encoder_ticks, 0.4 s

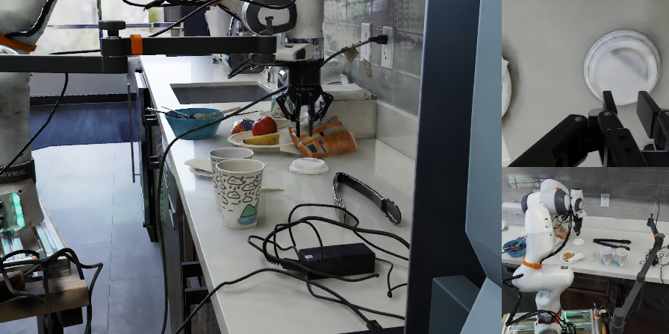R joints 4 27 -21 -97 10 123 90, 648 -166 94, 0 -1 -100, 93 -36 0, 26. Camera -111 -1482 424, 41 87 -26, 90 -43 -1
2090,2354,1810,946,2165,3445,3072,26

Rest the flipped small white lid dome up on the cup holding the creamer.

2088,2358,1811,951,2168,3444,3070,30
